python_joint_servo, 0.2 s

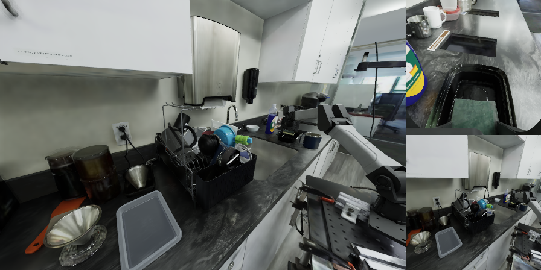R joints -41 156 139 -17 33 18, 459 -502 79, 17 -87 -46, -98 -21 3, 63. Camera 126 618 410, 74 -57 -35, -61 -79 -1
arm.servo_j([-0.709, 2.724, 2.426, -0.293, 0.583, 0.319])
arm.gripper.move(0.063)

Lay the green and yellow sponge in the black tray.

arm.servo_j([-0.707, 2.725, 2.440, -0.292, 0.591, 0.326])
arm.gripper.move(0.053)
